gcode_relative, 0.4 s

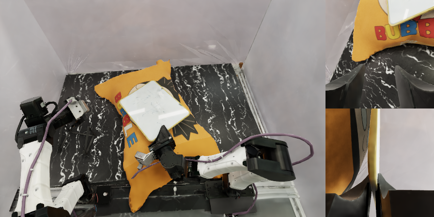R 207 -30 191, 90 42 -13, 7 16 99, 6. L 280 268 270, 70 -63 -34, -69 -47 -56, 42. Camera -166 -36 882, 57 0 -82, -4 -100 -3

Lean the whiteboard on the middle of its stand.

T1 G91 G1 X24.7 Y-5.0 Z31.9 A2.3 B1.3 C7.3 S0.0
T2 G91 G1 X1.2 Y-46.0 Z6.1 A1.6 B-5.8 C-6.0 S41.9
